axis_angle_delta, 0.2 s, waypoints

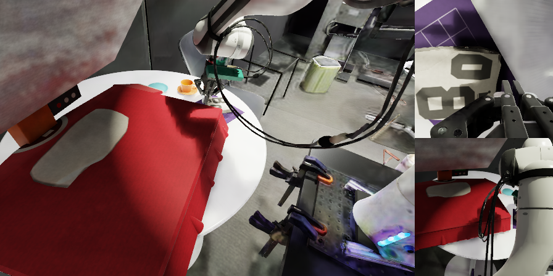R 649 -216 49, 12 12 -98, 72 67 17, 4. Camera 327 446 526, 29 -67 -69, -87 -48 10

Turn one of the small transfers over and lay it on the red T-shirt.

position: 0.4 -0.2 -0.6; rotation: -0.58 -0.76 -0.31 0.2; gripper: 0.4
